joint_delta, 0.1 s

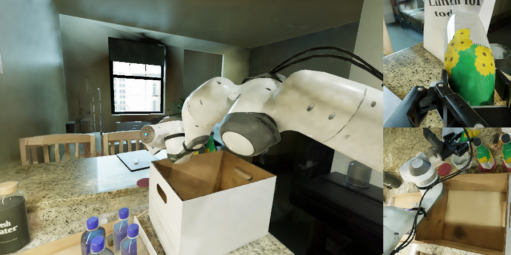R joints 36 66 -40 -63 -52 141 -70, 889 66 275, 67 -67 -31, -70 -71 1, 59. Camera -7 479 549, 86 -48 -19, -48 -87 4

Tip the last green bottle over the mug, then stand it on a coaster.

R501501499504501496500460
